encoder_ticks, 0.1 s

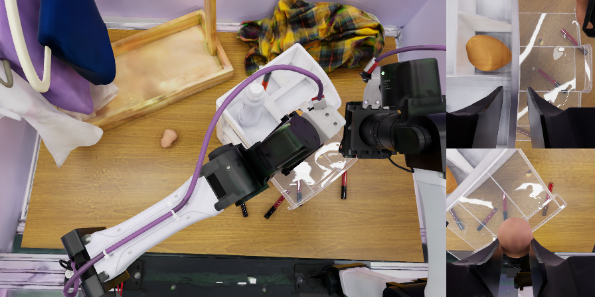R joints 8 92 109 -86 3 6, 300 -266 263, 35 0 -94, 2 -100 1, 29. L joints -58 117 118 -39 -6 -4, 309 -154 231, 50 -60 -62, -77 -64 -1, 30. Camera 146 -4 826, 24 0 -97, 2 -100 1
2138,3097,3285,1071,2081,2121,29,1389,3378,3389,1603,1976,1997,30

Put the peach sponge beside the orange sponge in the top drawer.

2133,3126,3270,1102,2066,2086,14,1389,3378,3389,1603,1976,1997,30
